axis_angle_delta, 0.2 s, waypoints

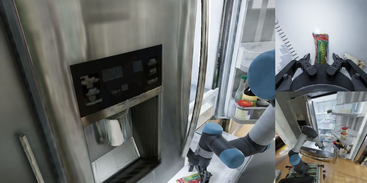R 573 -83 -167, 11 18 -98, 87 -50 1, 85. Camera 276 540 617, 66 -61 -43, -69 -72 -5

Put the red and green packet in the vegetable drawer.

position: 0.0 0.0 -0.5; rotation: -0.70 -0.24 -0.67 0.1; gripper: 8.5
